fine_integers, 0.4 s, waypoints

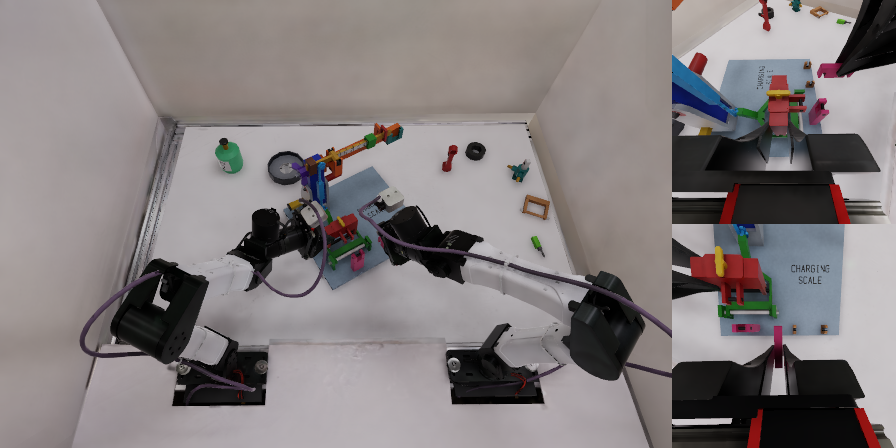R 251 -79 115, 61 35 -71, 51 -86 1, 12. L 293 66 102, 47 -83 -29, -87 -50 1, 24. Camera -169 41 950, 50 1 -87, -1 -100 -1
25106,-7873,11493,-26398,-7241,-10879,1201,29308,6557,10249,18434,-10560,13620,2399

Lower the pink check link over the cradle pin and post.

25180,-8079,11416,-26491,-7150,-10877,0,29679,6442,10859,18212,-10590,13937,0
